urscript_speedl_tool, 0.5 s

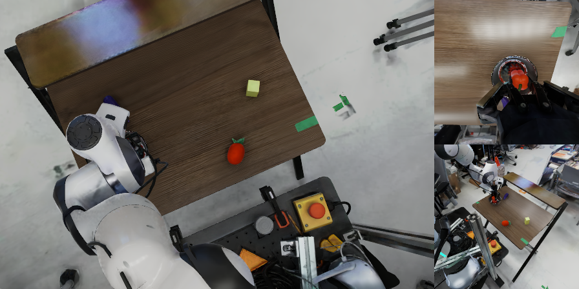R -248 1270 136, 0 100 -1, -89 -1 -45, 41. Camera 1317, 0 99 13, 100 0 0

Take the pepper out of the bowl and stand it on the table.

speedl(in_tool([0.000, 0.001, -0.061, 0.01, -0.01, 0.00]), a=5)
rq_move(251)
